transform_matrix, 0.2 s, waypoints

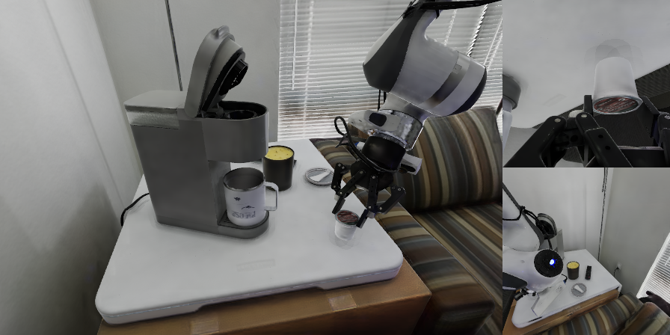R 502 72 74, 1 66 -75, -100 -3 -4, 49. Camera 325 479 434, 65 -57 -51, -67 -74 -4
matrix: 0.045 -0.999 0.009 0.502 -0.753 -0.028 0.657 0.072 -0.656 -0.036 -0.754 0.074; gripper: 0.049

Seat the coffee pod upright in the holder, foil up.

matrix: 0.027 -0.999 -0.018 0.490 -0.753 -0.032 0.657 0.075 -0.658 -0.004 -0.753 0.085; gripper: 0.009
